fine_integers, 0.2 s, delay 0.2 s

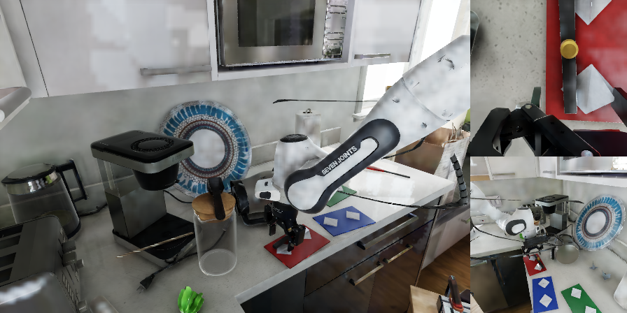R 511 -82 25, 7 -3 -100, -92 39 -8, 75. Camera 281 533 576, 49 -78 -38, -85 -52 -3
51108,-8158,2503,-17130,25796,-1039,7485

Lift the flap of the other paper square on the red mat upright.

51039,-8100,2865,-17090,25783,-1088,7489
